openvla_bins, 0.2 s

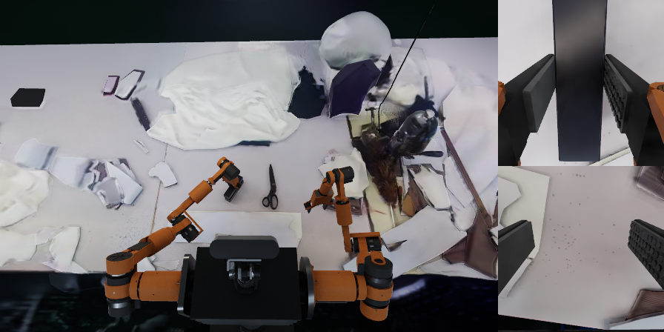R 328 213 1428, 2 52 86, 98 -19 9, 71. L -84 109 1591, 11 39 92, 86 43 -28, 34. Camera 1472, -2 -52 -85

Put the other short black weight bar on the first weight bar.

128 128 128 128 128 128 254 129 131 132 128 128 128 0
